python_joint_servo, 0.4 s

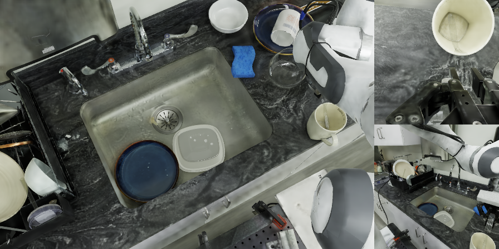R joints -9 2 -32 -124 -4 121 -45, 384 -347 154, -12 -1 -99, -10 100 0, 23. Camera 154 196 999, 34 -17 -92, -45 -89 0
arm.servo_j([-0.153, 0.032, -0.552, -2.161, -0.075, 2.109, -0.778])
arm.gripper.move(0.023)

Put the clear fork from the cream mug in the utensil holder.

arm.servo_j([-0.104, -0.134, -0.497, -2.004, -0.087, 1.814, -0.863])
arm.gripper.move(0.000)
